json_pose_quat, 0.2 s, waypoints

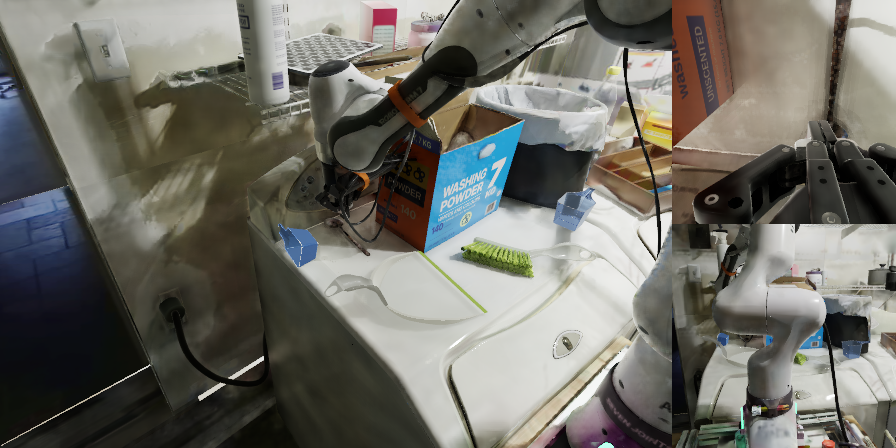R 615 70 51, 9 -18 -98, 0 98 -18, 0. Camera 9 529 559, 66 -47 -58, -58 -81 0
{"arm": {"position": [0.615, 0.070, 0.051], "rotation": [0.044, -0.003, 0.995, -0.091], "gripper": 0.000}}

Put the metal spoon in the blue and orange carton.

{"arm": {"position": [0.601, 0.079, 0.062], "rotation": [0.061, 0.007, 0.996, -0.064], "gripper": 0.025}}
